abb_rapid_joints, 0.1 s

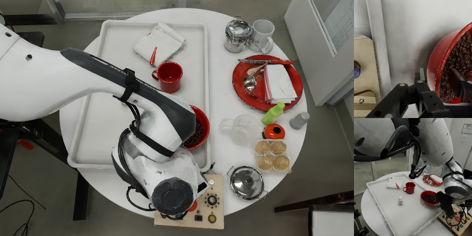R joints -31 70 8 -67 28 121 -36, 664 -193 53, 7 55 -83, 14 82 55, 34. Camera 643 -440 741, 2 45 -89, 100 -7 -1
MoveAbsJ [-31.4,70.4,8.2,-67.0,28.0,121.4,-36.1], vmax, fine, tool0;
g_MoveTo 34.3;

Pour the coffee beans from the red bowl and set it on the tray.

MoveAbsJ [-30.8,70.6,8.0,-67.1,28.0,123.3,-35.9], vmax, fine, tool0;
g_MoveTo 33.7;
